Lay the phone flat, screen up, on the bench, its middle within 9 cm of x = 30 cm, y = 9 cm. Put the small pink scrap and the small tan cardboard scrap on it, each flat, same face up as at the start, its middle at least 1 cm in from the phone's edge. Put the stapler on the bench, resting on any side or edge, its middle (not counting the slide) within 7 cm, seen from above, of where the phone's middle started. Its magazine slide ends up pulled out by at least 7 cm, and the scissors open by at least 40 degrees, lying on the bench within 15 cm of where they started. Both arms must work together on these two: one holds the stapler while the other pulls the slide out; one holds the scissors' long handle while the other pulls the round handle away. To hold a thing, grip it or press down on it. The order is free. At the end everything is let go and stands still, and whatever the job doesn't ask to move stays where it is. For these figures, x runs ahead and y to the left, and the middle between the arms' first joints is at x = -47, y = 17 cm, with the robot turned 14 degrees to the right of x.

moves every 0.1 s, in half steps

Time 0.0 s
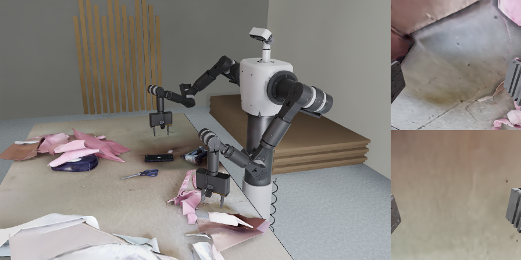C520 R446704779501600499406500467080e490663845 L520707578501600503411499546080e575685618

R504504495500504500500e501504496
R515518482503512499500e506514483
R527530461503522499500e510526467
R541538440501532498500e515536452
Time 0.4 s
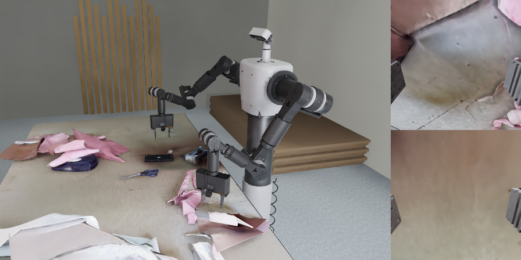C520 R449707773500600499402500480080e491666841 L520707578501600503411499546080e575685618

R551540429501536498500e521542444
R556540422501536498500e523542438
R556536422500536500500e524540441
R552528432498532499500e524534447
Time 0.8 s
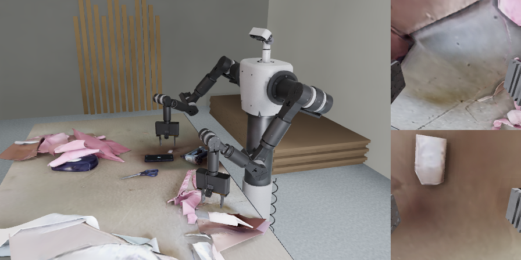C520 R458713758499600499400500509080e495673829 L520707578501600503411499546080e575685618

R544520448498524499500e521526459
R529514468500516500500e514518473
R515510488e507508488
R506506500
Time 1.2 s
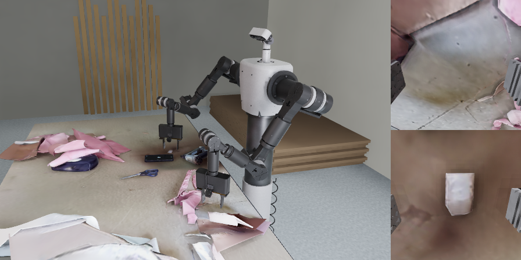C520 R463715752499600498402499518080e497676824 L520707578501600503411499546080e575685618

R503504503
R503504503
R503506503
R502506505
R501502503
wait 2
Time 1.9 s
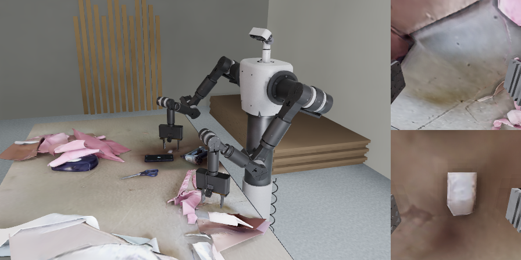C520 R463715752499600499402500518080e497676824 L520707578501600503411499546080e575685618

R499502502501500498467
R498504499500500500467
R496504499500500500483
R498504499
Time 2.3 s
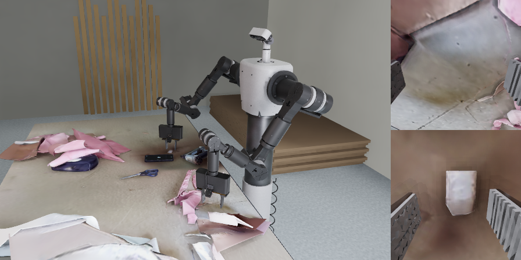C520 R463716752500600499402500518050e497676824 L520707578501600503411499546080e575685618

R498504499
R498504499e493492508
R498504499e490490509
R496502501
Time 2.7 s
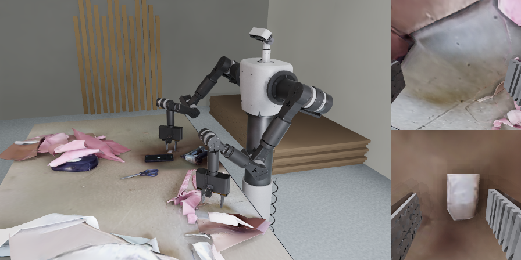C520 R463717752500600499402500518048e497675825 L520707578501600503411499546080e575685618

R497504501
R498504499
R498504499
R498504499
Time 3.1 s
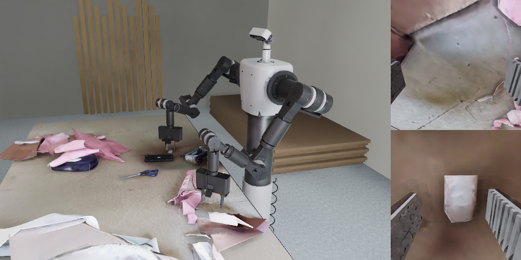C520 R463718752500600499402500518048e496675825 L520707578501600503411499546080e575685618

R498504499
R498504499
R498504499e491490507
Re490490509
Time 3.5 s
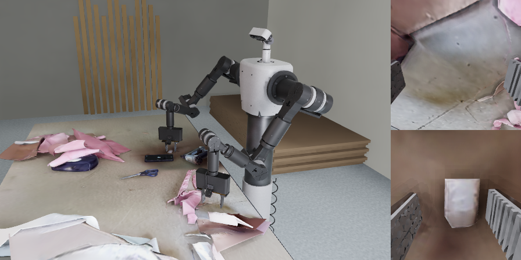C520 R463719751500600499402501518048e496675826 L520707578501600503411499546080e575685618

R497502503
R498504499
R498504499
R500504500
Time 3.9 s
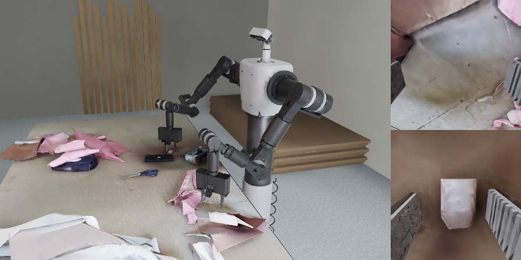C520 R462719751500600499402500518048e495674826 L520707578501600503411499546080e575685618

R500506500
R500506500
R500504500
Re493492508
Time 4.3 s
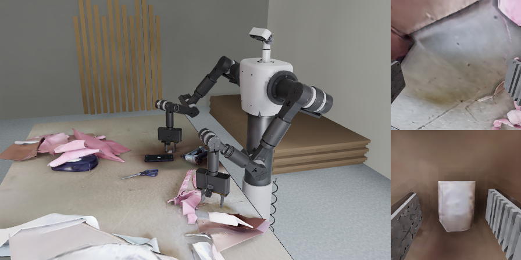C520 R462720751500600499402500518048e496674826 L520707578501600503411499546080e575685618

R500504500e493490508
R497504501
R500506500
R502506501
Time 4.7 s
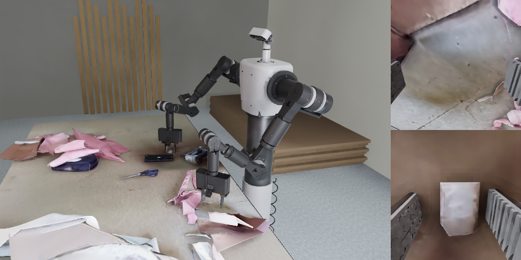C520 R462721751500600499402501518048e495674827 L520707578501600503411499546080e575685618

R500500500
R500500500
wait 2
R500500500500500500460
R500500500500500500460
R500500500500500500468
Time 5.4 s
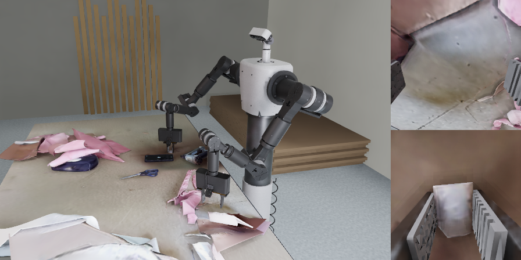C520 R462721751500600499402501518025e495674827 L520707578501600503411499546080e575685618

R500502500500500500476
R500502500500500500476
R500500500500500500476
R496474494
R491448488
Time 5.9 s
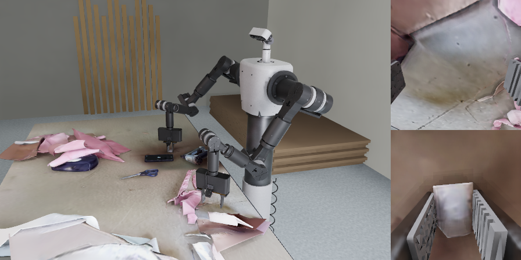C520 R462719751500600500402501518025e494673827 L520707578501600503411499546080e575685618

R491462490
R496488494
hold
hold
R493500491e495498490
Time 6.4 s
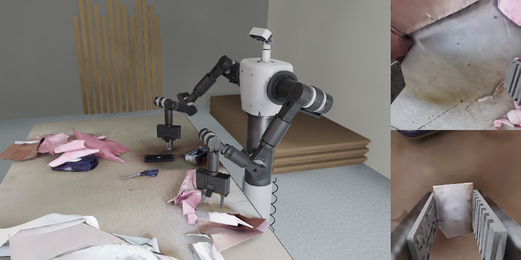C520 R460715750500600499402500518025e492671824 L520707578501600503411499546080e575685618

R472502466498494499490e486490467
R450504437496488499490e474480442
R435500417498484499490e466470417
R430496406498480499490e463460403
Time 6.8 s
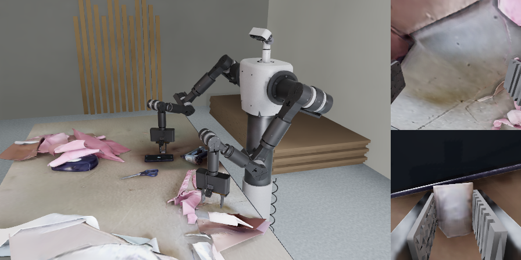C520 R450716738501600498400501508025e487667812 L520707578501600503411499546080e575685618

R435494404500478500490e465452402
R443492416502480501490e469450410
R457490431501484503490e478456426
R475492457499490502490e489472455
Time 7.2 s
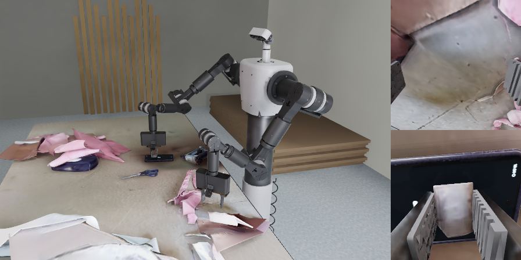C520 R439716722500600499400500495025e482659797 L520707578501600503411499546080e575685618

R492494482e494488481
R499498496
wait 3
R500502500
R500504500
R500504500
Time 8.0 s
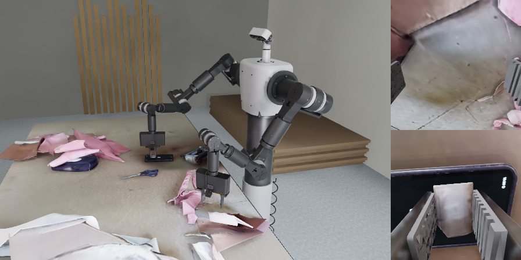C520 R439715721500600499400500494025e481658795 L520707578501600503411499546080e575685618

R500504500
R500506500
R500506500
R500504500
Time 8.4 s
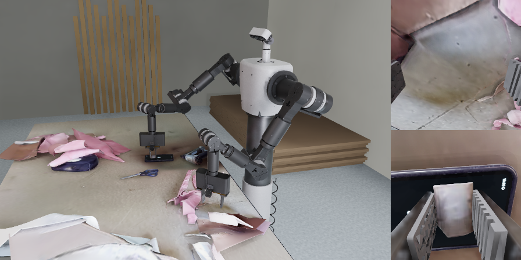C520 R438716721500600498400500494025e482658795 L520707578501600503411499546080e575685618

R500506500
R500506500
R500506500
R500506500
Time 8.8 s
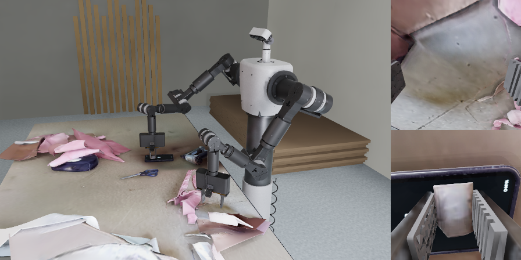C520 R438717721500600498400500494025e482658795 L520707578501600503411499546080e575685618

R500506500
R500504500
R500504500
R500506500
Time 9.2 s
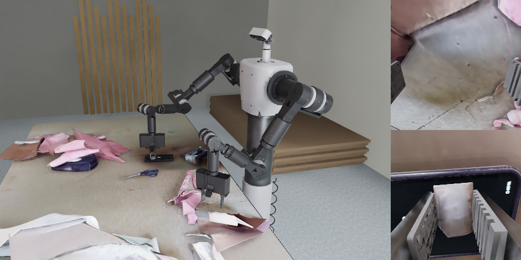C520 R438718721500600498400500494025e482658795 L520707578501600503411499546080e575685618

R502506501
R500500500
hold
R500500500
hold
R502500501500500500540
R500500500500500500540
R500500500500500500531
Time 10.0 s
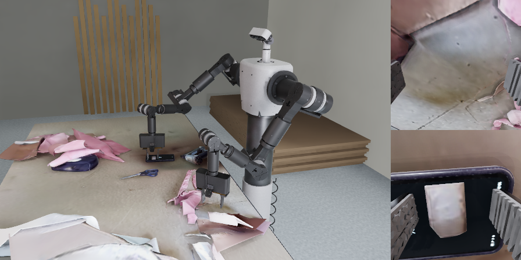C520 R438718721499600498400499494059e482658795 L520707578501600503411499546080e575685618

R500498500500500500511
hold
hold
hold
R513466494
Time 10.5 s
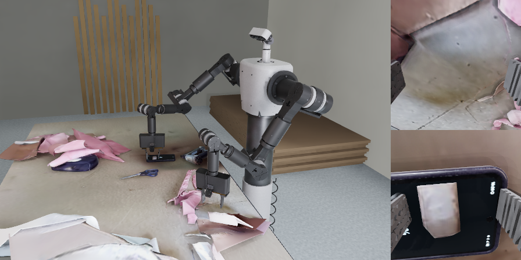C520 R439717721500600499400500494065e482658795 L520707578501600503411499546080e575685618

R526434488
R514452490
R501484496
hold
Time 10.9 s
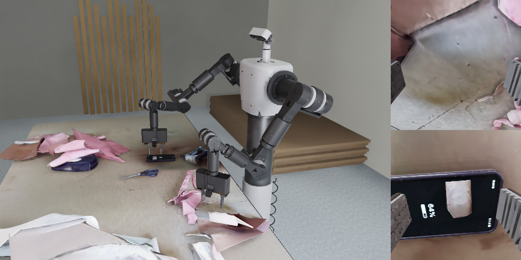C520 R442710719500600499400500493065e481657793 L520707578501600503411499546080e575685618

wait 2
R523500477500490500500e505502487
R591500420499462497500e516504450
R679494359498430495500e534504408
R752484328498404495500e550500375
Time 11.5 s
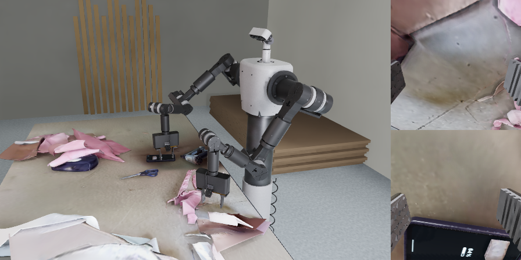C520 R467710700503600499409502459065e486657783 L520707578501600503411499546080e575685618

R796470335499388497500e565490358
R683476407498432499500e542492413
R678470431497434501500e547488419
R721464438499414504500e560480405
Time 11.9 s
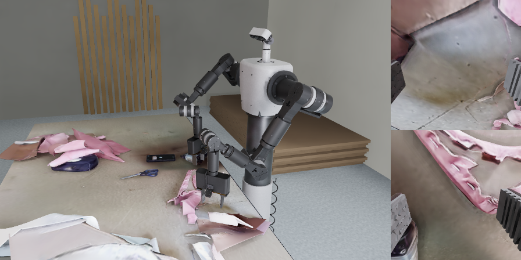C520 R512705680503600500450502414065e496655763 L520707578501600503411499546080e575685618

R720460446496416505500e565476404
R637474475498448506500e543482441
R554488492499480504500e518492475
R511496498
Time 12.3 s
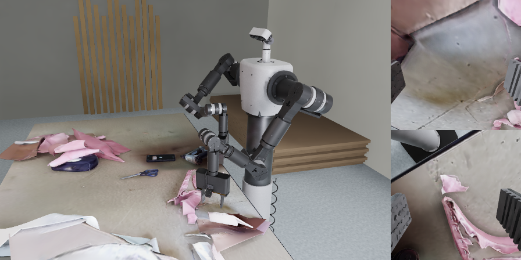C520 R537700675501600499479500402065e504653751 L520707578501600503411499546080e575685618

hold
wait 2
R499536497e504512508
R495604496500498500500e511536523
R494620504e511542528
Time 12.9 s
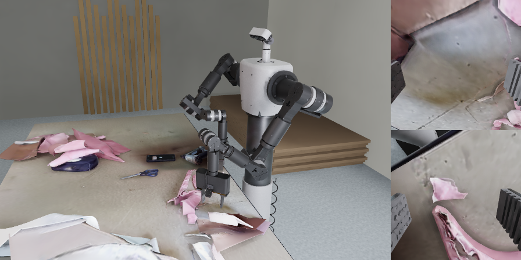C520 R536712674500600499480499402065e505656753 L520707578501600503411499546080e575685618

R498566510e507522515
R501516504
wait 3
R500502500
R500504500500498500500
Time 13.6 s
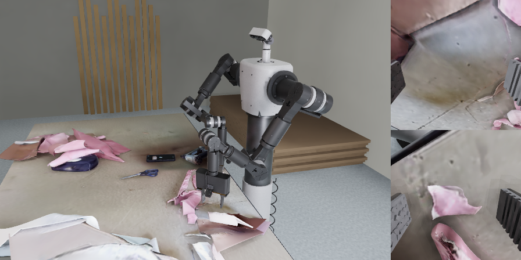C520 R536718675500600500480500402065e505658755 L520707578501600503411499546080e575685618

R501504498
R501504498
R503504499
R503504499500498500500
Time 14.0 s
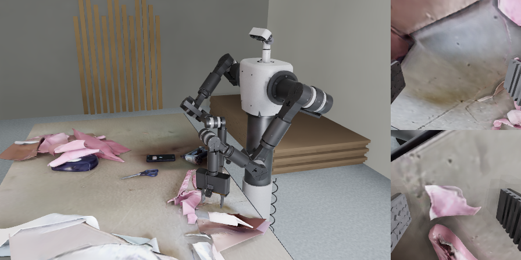C520 R536718675500600500481500402065e505658755 L520707578501600503411499546080e575685618

R501506498
R500506500
R500504500
R500504500
